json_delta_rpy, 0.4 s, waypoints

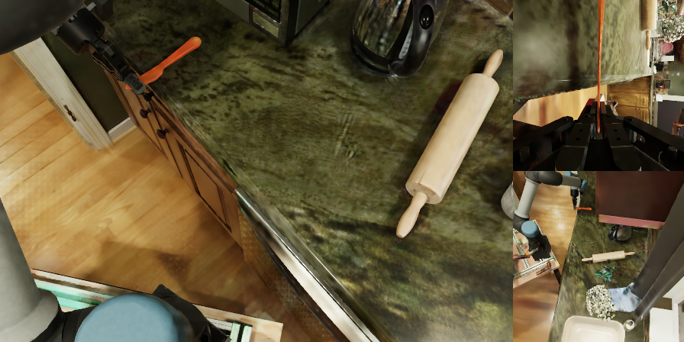R 320 346 21, -5 -91 -42, -9 -41 91, 3. Camera 82 -119 798, 28 21 -94, 60 -80 0

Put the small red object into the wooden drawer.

{"arm": {"position": {"x": -76.8, "y": 14.8, "z": 42.7}, "rotation": {"roll": 10.8, "pitch": 17.2, "yaw": 19.6}, "grip": 0.00}}
